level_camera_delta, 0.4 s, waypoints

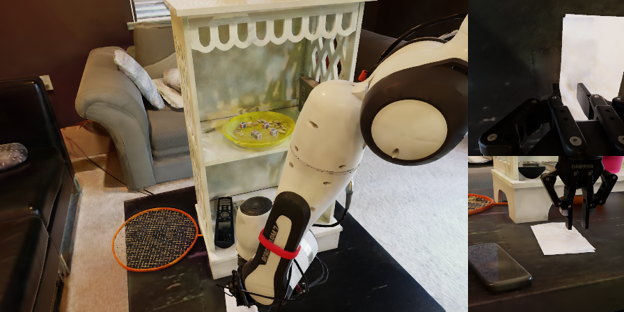R 25 769 539, -1 100 6, -99 0 -15, 27. Camera 798, -2 51 86, 100 4 0

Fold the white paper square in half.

R502419499499500499533
